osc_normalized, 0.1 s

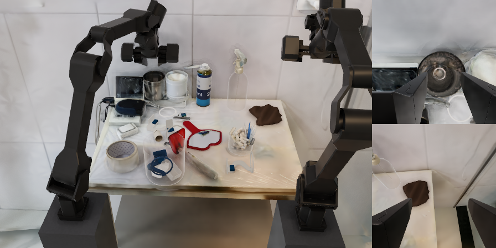R 321 -319 291, 72 -4 -70, -6 -100 0, 61. L 515 155 166, 56 1 -83, 1 -100 0, 36. Camera -610 -26 741, 80 5 -59, 6 -100 0

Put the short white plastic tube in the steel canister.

[0.000, 0.000, 0.000, 0.000, 0.000, 0.000, -0.42, 0.002, 0.002, -0.006, 0.000, 0.000, 0.000, 0.17]
